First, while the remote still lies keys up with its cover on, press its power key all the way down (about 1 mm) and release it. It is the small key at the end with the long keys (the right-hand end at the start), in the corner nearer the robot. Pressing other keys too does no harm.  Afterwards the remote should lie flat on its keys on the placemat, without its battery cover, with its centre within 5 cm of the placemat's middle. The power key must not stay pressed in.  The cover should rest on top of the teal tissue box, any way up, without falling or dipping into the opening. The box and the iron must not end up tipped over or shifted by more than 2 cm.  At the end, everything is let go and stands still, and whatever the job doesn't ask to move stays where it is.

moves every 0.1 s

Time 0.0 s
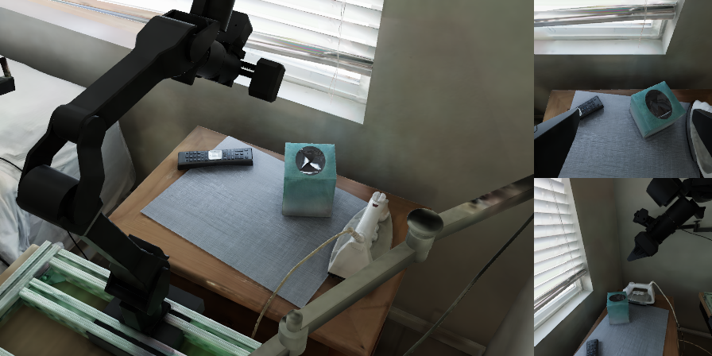C546 R495635445535567566588501452087

R500509507498493498460
R500517514496487497460
R499530523493477495460
R499536528492472493460
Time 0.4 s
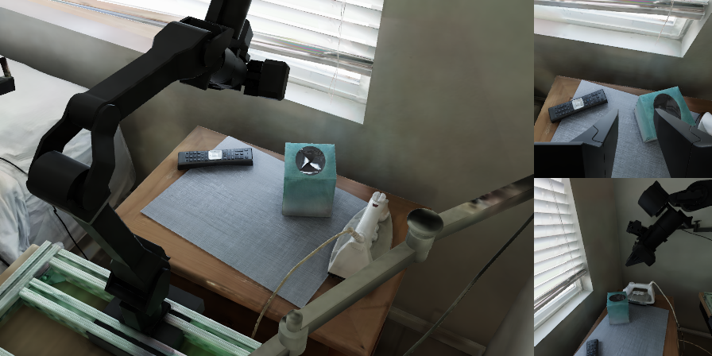C546 R495641450526569568595497468027

R499542531492469492473
R500542531492470492487
R499543531492469493500
R500543530492469492500
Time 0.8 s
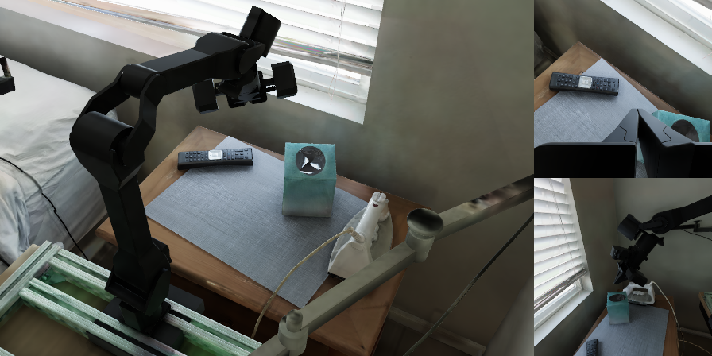C546 R494661464500576564597485518000

R500544530492469492500
R500546530491470492500
R500546531492470492500
R500548530492470493500
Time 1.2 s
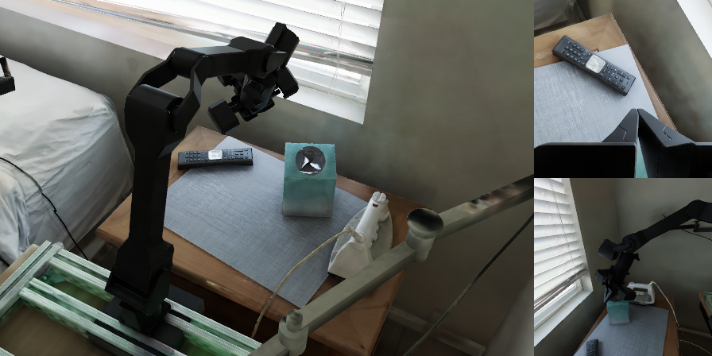C546 R494680476483584551579481558000

R500549530492469493500
R500550530492469492500
R500546527492472493500
R501541523493476494500
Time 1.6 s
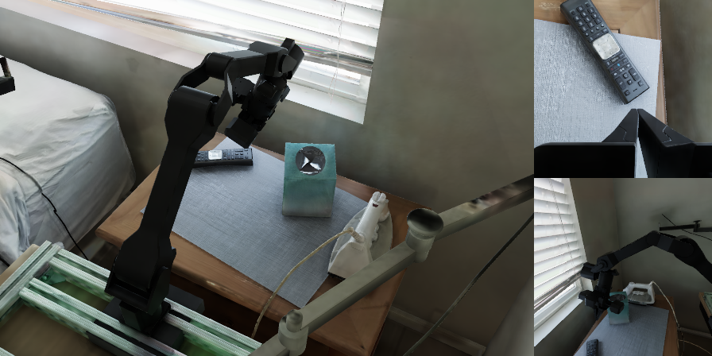C546 R493700487473591532547483587000

R501531517495482495500
R500523512497487496500
R500510507499494498500
R500503503
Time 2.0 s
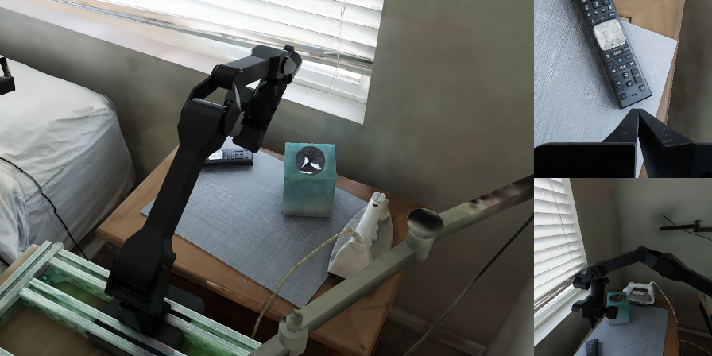C546 R493708491472593524532485594000

hold
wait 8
R495519503
R491537507500501500500
R490543506
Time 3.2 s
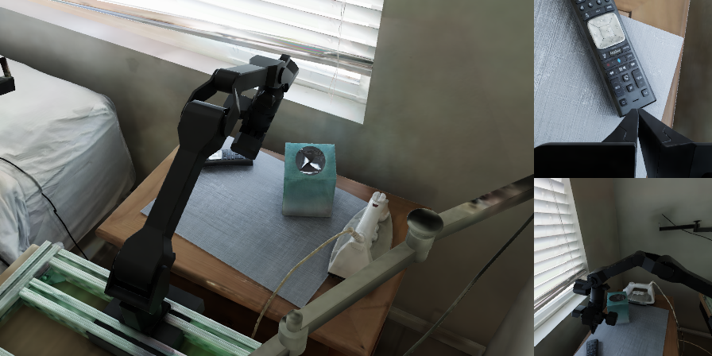C546 R491717492472593524533485593000

R494537503499501501500
R498524502
R500516501
R499511500
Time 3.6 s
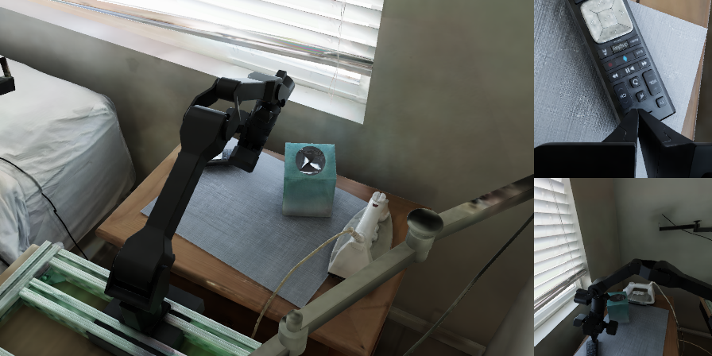C546 R490725493472593524534486593000

R499510500
R499507499
R499506498
R499506498
